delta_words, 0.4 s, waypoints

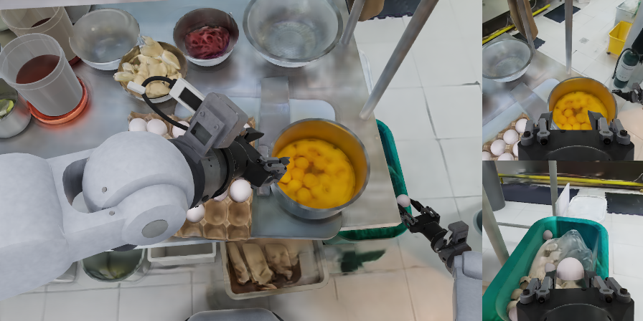R 501 1160 358, -24 57 79, 96 0 29, 42. L 50 547 257, 49 73 47, 69 0 -72, 56. Camera 865, 0 92 39, 100 0 0

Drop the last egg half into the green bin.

R left 2 down 2 near 1 tipaway 0 close 42 L right 0 tipaway 0 open 1
